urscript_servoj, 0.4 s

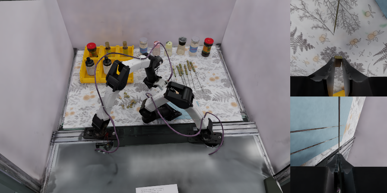R joints 76 124 70 -88 44 61, 135 -155 46, 54 -72 -43, 27 -34 90, 1. L joints -40 125 104 -66 15 88, 328 21 52, -12 -23 -97, -79 61 -4, 13. Camera -593 17 1155, 61 3 -79, 4 -100 0
servoj([1.3315, 2.1669, 1.2167, -1.5328, 0.7613, 1.0656]) # right
rq_move(252) # right
servoj([-0.6968, 2.1816, 1.8214, -1.1593, 0.2619, 1.5413]) # left
rq_move(219) # left

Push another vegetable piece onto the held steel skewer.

rq_move(255) # right
servoj([-0.7725, 2.2724, 2.0016, -1.2872, 0.2565, 1.5190]) # left
rq_move(226) # left
